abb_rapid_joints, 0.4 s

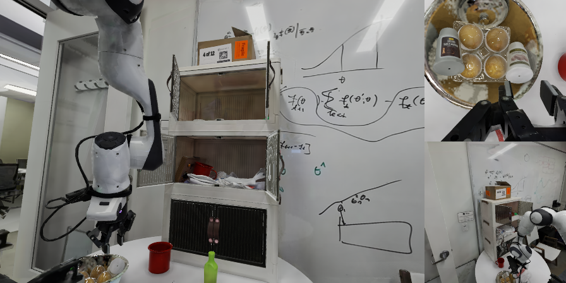R joints -3 42 13 -124 148 171 -42, 473 108 155, 33 28 -90, 94 -21 28, 37. Camera 3 -410 423, 91 41 8, 41 -91 4
MoveAbsJ [-2.6,42.3,13.2,-123.5,148.4,170.9,-42.3], vmax, fine, tool0;
g_MoveTo 37.1;

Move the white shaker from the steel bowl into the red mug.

MoveAbsJ [2.1,48.5,9.7,-116.9,151.6,171.1,-42.0], vmax, fine, tool0;
g_MoveTo 56.1;
